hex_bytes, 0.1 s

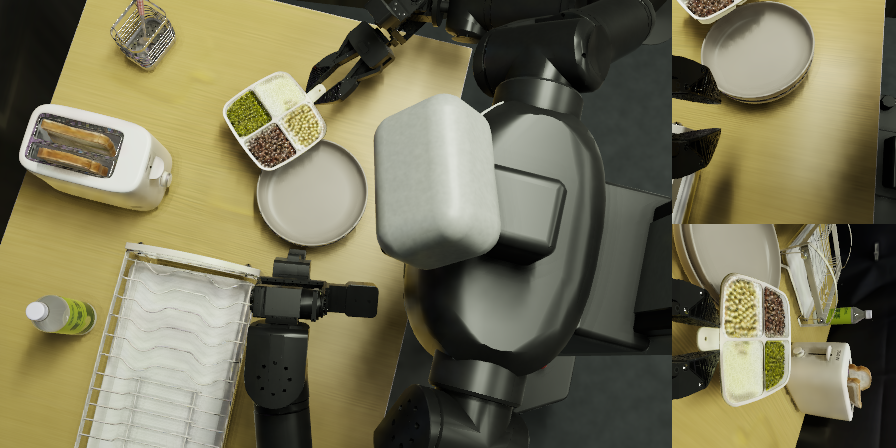R -40 1266 490, -76 37 -53, -57 0 82, 22. L -65 1197 148, 2 96 28, -9 28 -95, 23. Camera 1353, 0 98 19, 100 0 0

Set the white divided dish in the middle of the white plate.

8077C3807800800800FFF800800800800800800BD2
